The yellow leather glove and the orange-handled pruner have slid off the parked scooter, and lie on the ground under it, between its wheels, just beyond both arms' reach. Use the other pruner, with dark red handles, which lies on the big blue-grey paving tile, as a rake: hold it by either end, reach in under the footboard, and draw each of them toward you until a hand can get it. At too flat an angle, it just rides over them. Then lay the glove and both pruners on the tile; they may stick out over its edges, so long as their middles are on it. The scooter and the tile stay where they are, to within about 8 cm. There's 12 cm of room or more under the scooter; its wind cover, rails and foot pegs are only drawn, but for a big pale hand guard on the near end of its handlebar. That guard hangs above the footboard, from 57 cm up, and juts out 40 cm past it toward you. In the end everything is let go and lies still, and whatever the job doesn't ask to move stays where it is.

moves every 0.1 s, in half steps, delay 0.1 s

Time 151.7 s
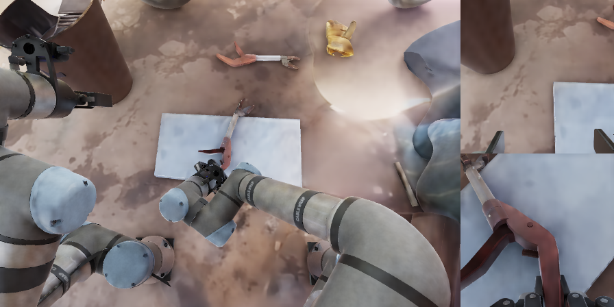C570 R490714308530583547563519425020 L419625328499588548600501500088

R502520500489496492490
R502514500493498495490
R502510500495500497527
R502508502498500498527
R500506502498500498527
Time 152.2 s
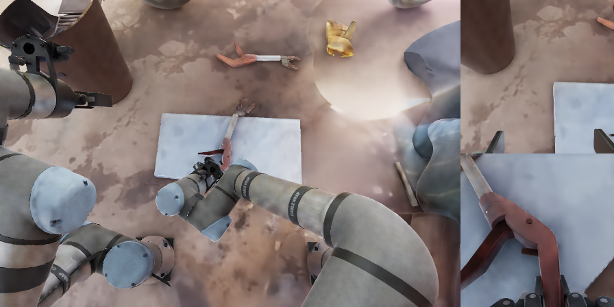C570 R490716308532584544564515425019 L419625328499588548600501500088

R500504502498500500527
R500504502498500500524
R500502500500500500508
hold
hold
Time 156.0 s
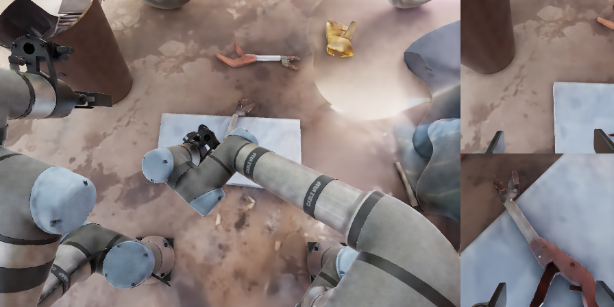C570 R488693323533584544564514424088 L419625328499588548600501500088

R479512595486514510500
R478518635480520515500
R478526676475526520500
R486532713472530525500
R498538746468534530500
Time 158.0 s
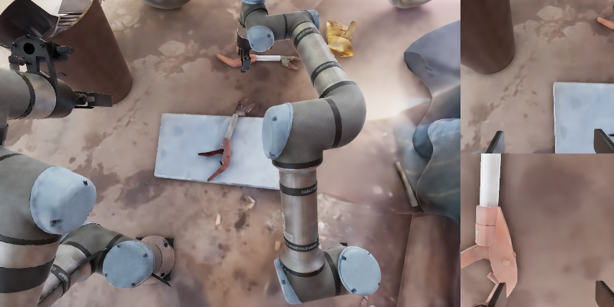C570 R518712432486599499509500400088 L419625328499588548600501500088

R645528618498524527500
R611520585499518520500
R576514552500512512500
R545508529499506508500
R525504516
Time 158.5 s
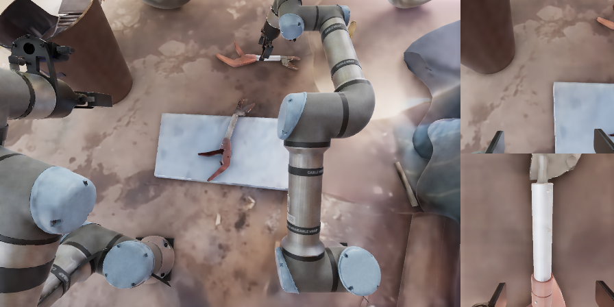C570 R536716447475597500499500400088 L419625328499588548600501500088

R513502508
R509502505
R507500503
R506500501
hold
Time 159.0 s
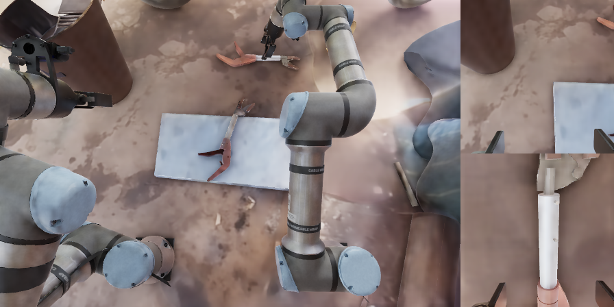C570 R537716447474597500498500400088 L419625328499588548600501500088

hold
hold
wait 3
R494512499500500500491
R492522499500502500491
R490526500500502500491
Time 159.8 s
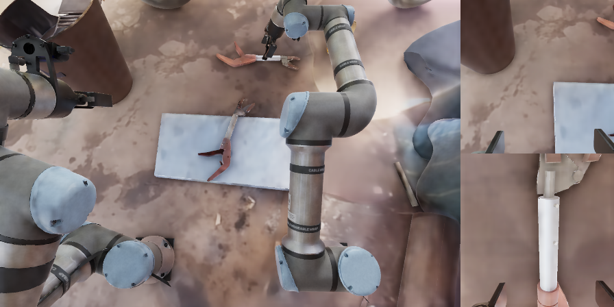C570 R538717447474597500498500400086 L419625328499588548600501500088

R486534498
R485542496500502500487
R487538496500502500491
R488536498500500500491
R488532498500500500491
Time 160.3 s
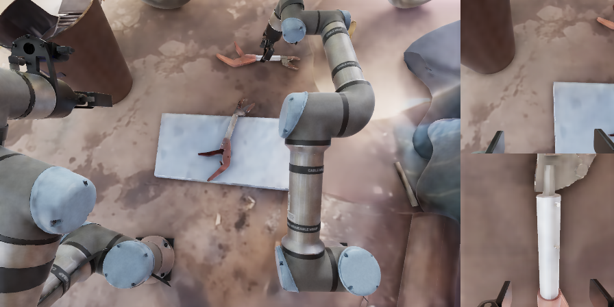C570 R536722447474596501497500400072 L419625328499588548600501500088

R490528500
R490524500
R492520499
R494516499
R496512499500500500460
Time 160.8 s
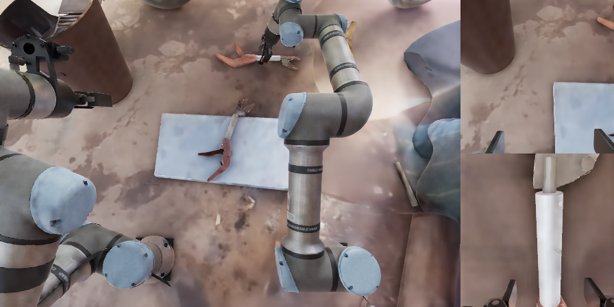C570 R535725447474596501497500400070 L419625328499588548600501500088

R496508499500500500460
R496506501500500500460
R496504501
R496502501500500500460
R498502500500500500460
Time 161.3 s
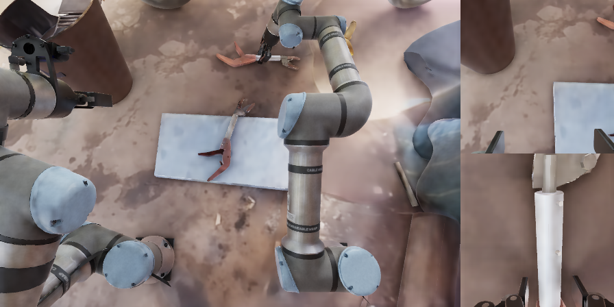C570 R535725447474596501497500400033 L419625328499588548600501500088

R498500500500500500468
R500500500500500500470
R500500500500500500475
R500500500500500500478
R500500500500500500478
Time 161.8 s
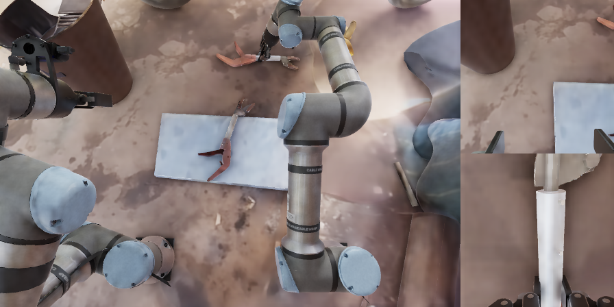C570 R535725447474596500497500400023 L419625328499588548600501500088

R500500500500500500478
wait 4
R500480500
R500462500
R503436491
R505412483
R506404477
R509408470
R508434474
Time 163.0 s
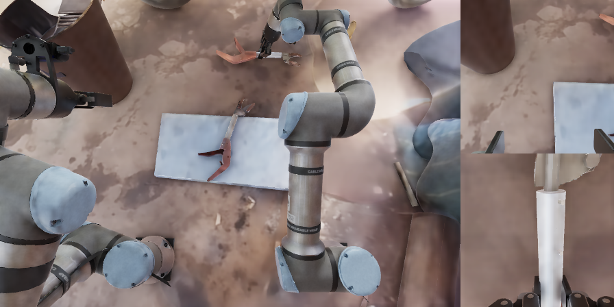C570 R535715444474597500497499400023 L419625328499588548600501500088

R507454483
R507472491
R505482495
R504488499
R504490499
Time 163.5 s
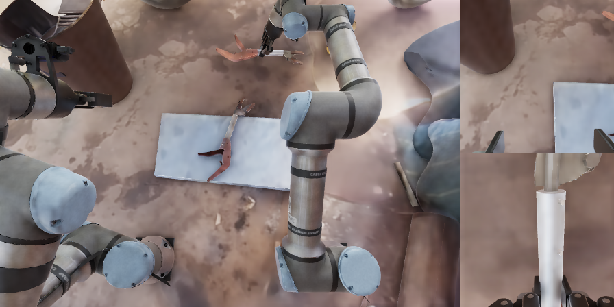C570 R535711443474597500497500400023 L419625328499588548600501500088

R504492499
R504494499
R502496500
hold
hold
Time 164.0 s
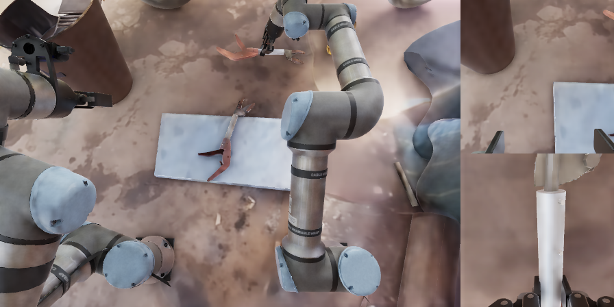C570 R536710442474597501497500400023 L419625328499588548600501500088

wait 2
R471502486500492498490
R399500442500472498490
R298498371499440496490
R310496377500444498490
R236496302499418496490
R295496339500434498490
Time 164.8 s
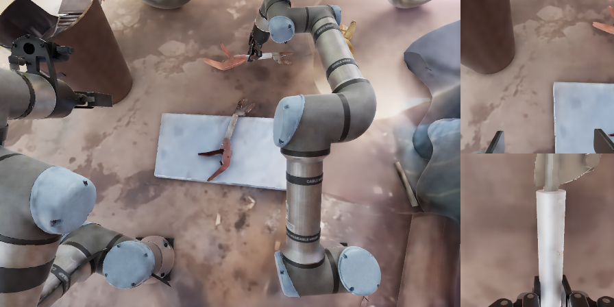C570 R512710427476597494522500402023 L419625328499588548600501500088

R241498257500410498490
R301498304500428498490
R353498346500446498490
R319500276498426498490
R363500322498442498490
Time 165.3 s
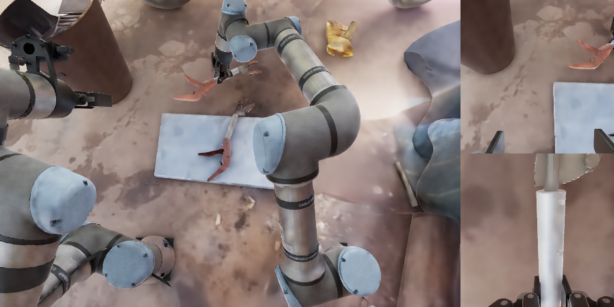C570 R482710399480597486555499417023 L419625328499588548600501500088

R322502231498416500490
R365502283498434500490
R356502228498418500490
R397502292498438500490
R404504275498434500490
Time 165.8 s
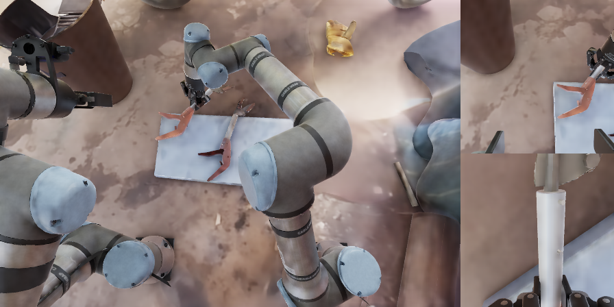C570 R461710364487597478582498443023 L419625328499588548600501500088

R428504307498444500490
R450504356498458500490
R468502406498472500490
R483502448498486500490
R492500473500492500490
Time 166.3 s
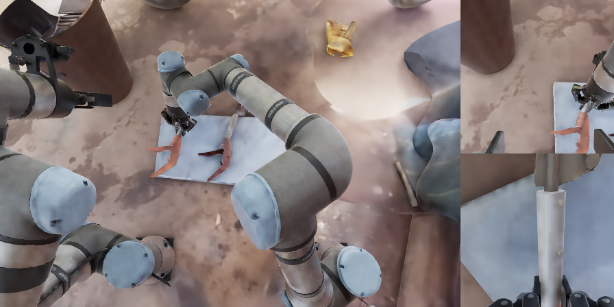C570 R453710344491597476592498460023 L419625328499588548600501500088

R496500487
R497500492
R497500496
hold
hold
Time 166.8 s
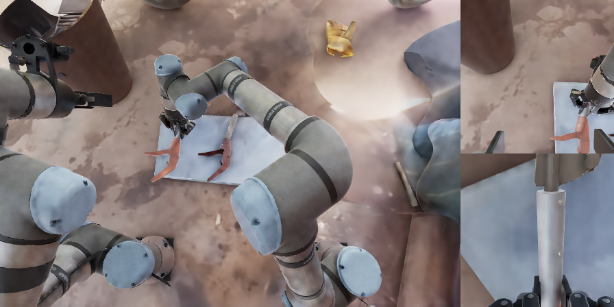C570 R453710342492597476593498462023 L419625328499588548600501500088

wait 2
R500512502
R500524502
R502526500
R502532500
R502534500
R502530500
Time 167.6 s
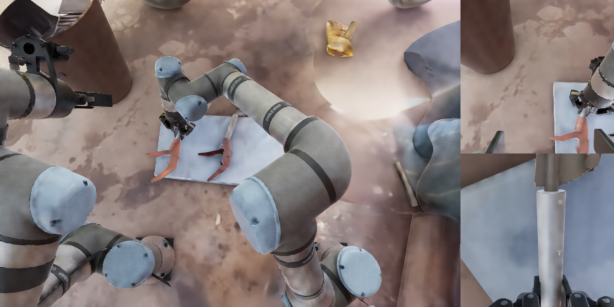C570 R453713343492597476593499462023 L419625328499588548600501500088

R502528500
R502524500
R502520500
R502514500498502498528
R502510500498502498528
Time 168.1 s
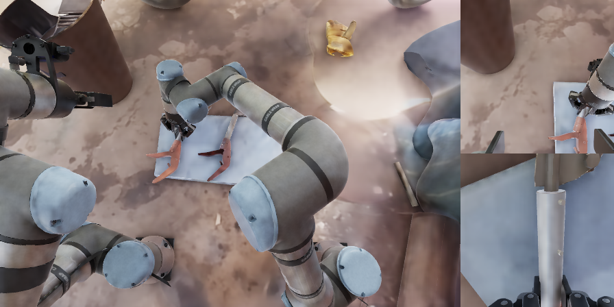C570 R453715343492597476593498462023 L419625328499588548600501500088

R502508500498502498528
R502506500498500498528
R502504500500500500526
R502504500500500500510
hold
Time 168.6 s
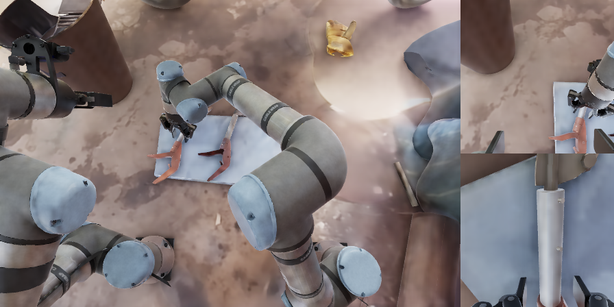C570 R453716342492597475592498462050 L419625328499588548600501500088

hold
hold
hold
hold
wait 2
R498478500500500500511
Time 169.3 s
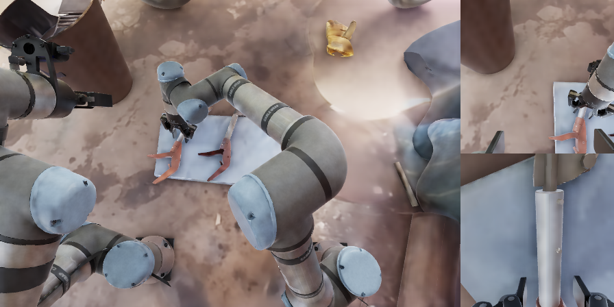C570 R453717342492597475592498462050 L419625328499588548600501500088

R498456500500500500511
R498426500500500500527
R498402502500500500527
R498398500500500500532
R500400500500500500527
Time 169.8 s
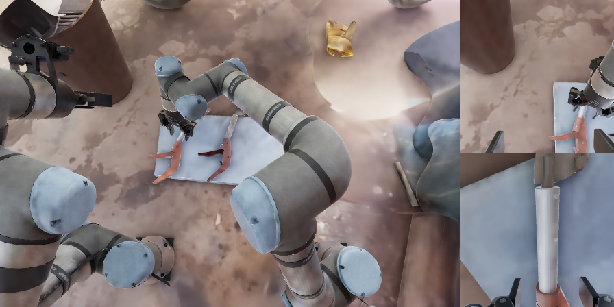C570 R453707343492597475592498462073 L419625328499588548600501500088

R500426500500500500519
R500450500500500500511
R500470500500500500505
R498484500
R498490500
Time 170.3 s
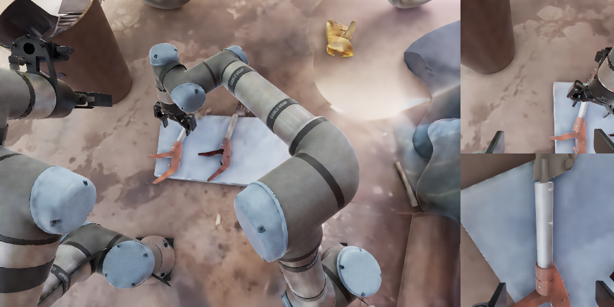C570 R453700342492597475592497462088 L419625328499588548600501500088

R498494500
hold
hold
hold
hold
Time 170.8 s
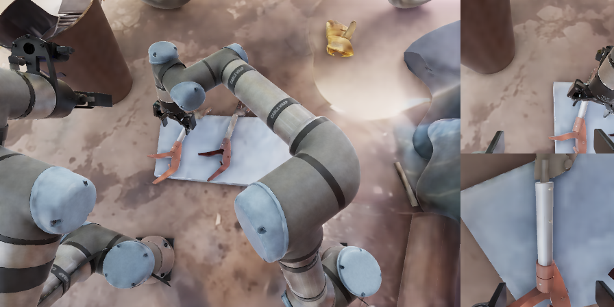C570 R453699343492597475592498462088 L419625328499588548600501500088

hold
R506504513502500502500
R521506551505498503500
R548508610509496507500
R589514682516494510500
R635520753522490511500
R619518716520492509500
R664520757524490508500
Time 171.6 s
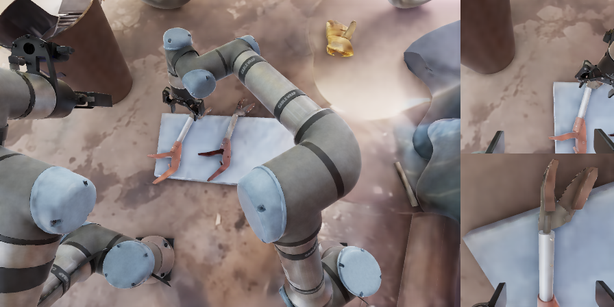C570 R463700365488598482593504464088 L419625328499588548600501500088

R631516691517492505500
R687520739523490504500
R652518684519492503500
R721522733525490502500
R678518680518492501500
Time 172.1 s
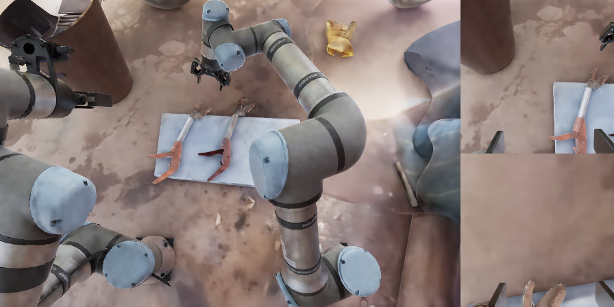C570 R489702401486599493595511470088 L419625328499588548600501500088

R754522724526490500500
R703520671520492499500
R657516626516494497500
R724520654519492495500
R679516616515494495500
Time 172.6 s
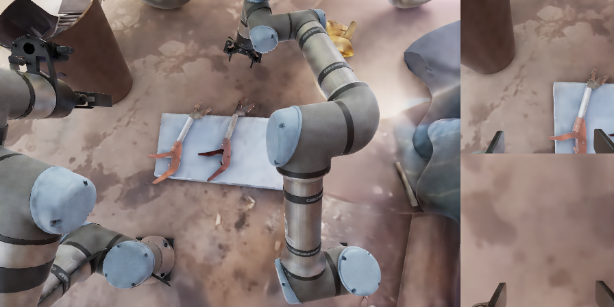C570 R519704426487599504596514476088 L419625328499588548600501500088

R778522659521492492500
R727520623517494493500
R807524642522492488500
R742520606516494489500
R810522613520492485500
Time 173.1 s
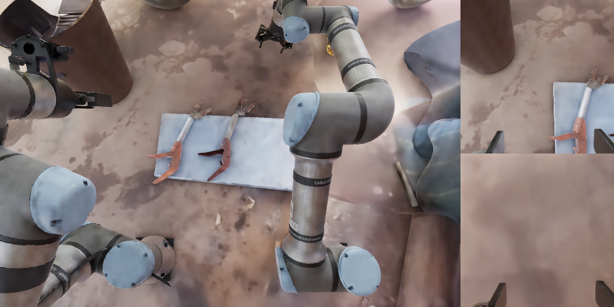C570 R556706446491599513597512480088 L419625328499588548600501500088

R740518580514494488500
R795520581516492485500
R726518556512494488500
R764520552514494486500
R700516534508496489500
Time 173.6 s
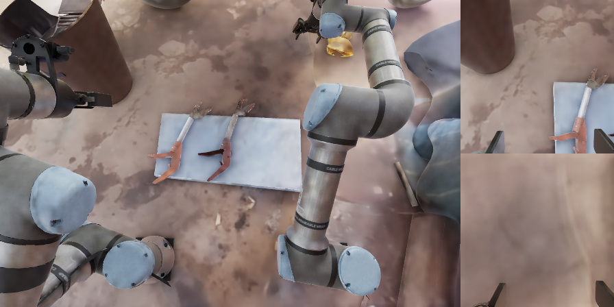C570 R595708458497598521599507485088 L419625328499588548600501500088

R722518530510494486500
R714516521508496487500
R685516514506496489500
R635512508505498491500
R586510504503498493500
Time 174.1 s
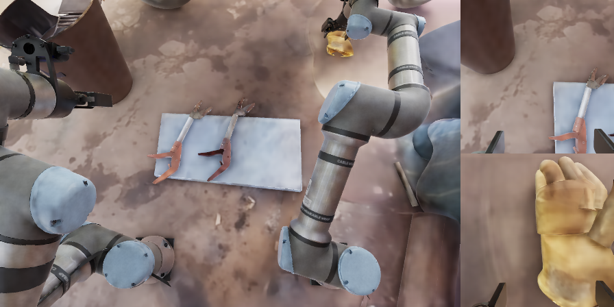C570 R623709461502597525599501487088 L419625328499588548600501500088

R547508500
R524508500
R512508500
R508508499
R506508499
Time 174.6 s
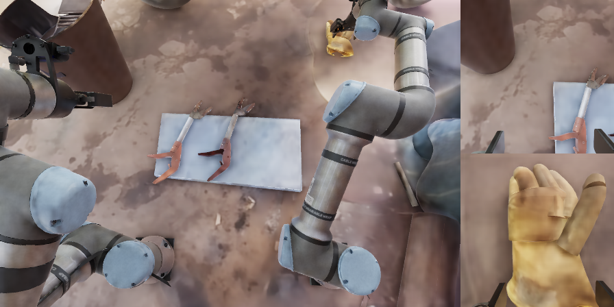C570 R627710461504596526599500487088 L419625328499588548600501500088

R504506499
R500504500
hold
hold
hold
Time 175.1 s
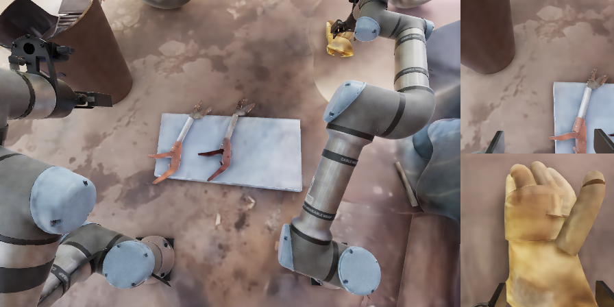C570 R627711461504597526599500487088 L419625328499588548600501500088

hold
R499508506
R498518512500502500500
R499526516
R499534518
R499540516
R501544516
R500546514
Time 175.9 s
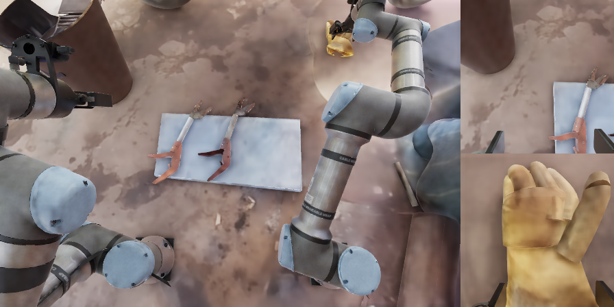C570 R627716464504597526599500487088 L419625328499588548600501500088

R500540512
R500540512
R500540512
R500538512
R500536510
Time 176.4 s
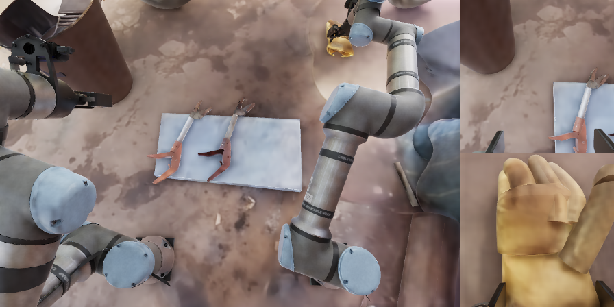C570 R628721465504597526599500486088 L419625328499588548600501500088

R500534510
R499528508
R499524508
R499518506
R499512504
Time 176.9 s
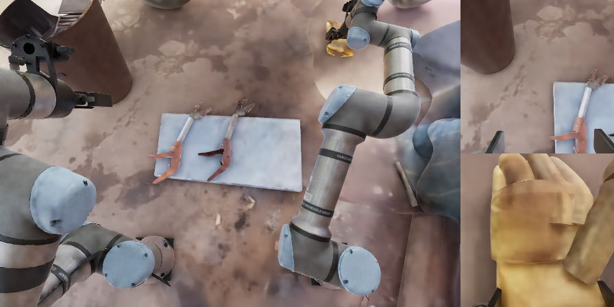C570 R628726467504597526599500486088 L419625328499588548600501500088

R498508502500500500460
R498504502500500500460
R498502502500500500460
hold
R498502500500500500460
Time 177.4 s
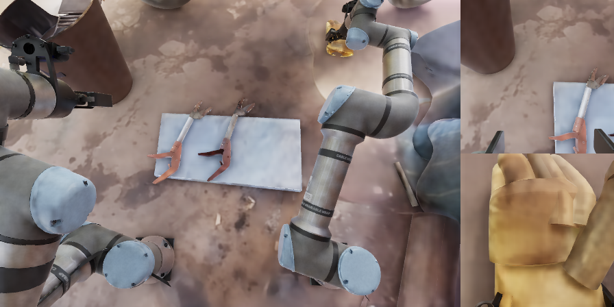C570 R628727467504597526599500486083 L419625328499588548600501500088

R500502500500500500460
R500500500500500500460
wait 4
R500478498
R500454498
R497420482
R495386468
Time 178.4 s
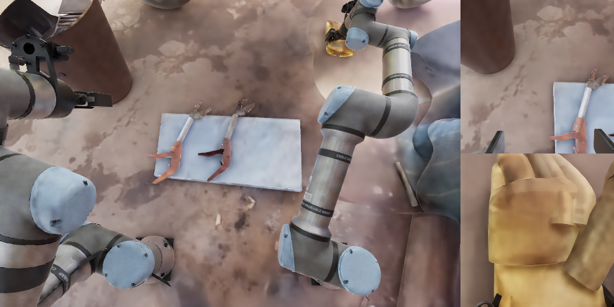C570 R627725466504597525599500486083 L419625328499588548600501500088

R492364451
R489356433
R489350423
R490348416
R488348415
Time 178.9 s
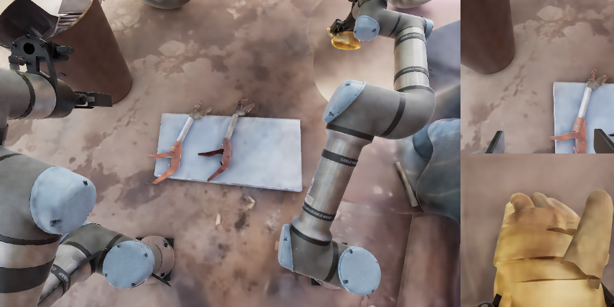C570 R626703457504597525599500486083 L419625328499588548600501500088

R488352415
R489368423
R491382431
R494416450
R497444468
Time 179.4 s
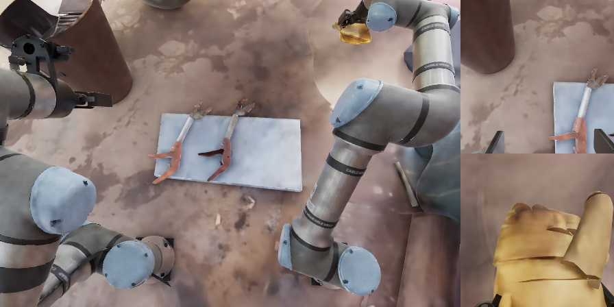C570 R624686447504597525599500486083 L419625328499588548600501500088

R499466482
R500480490
R501488496
R502490498
R502492498
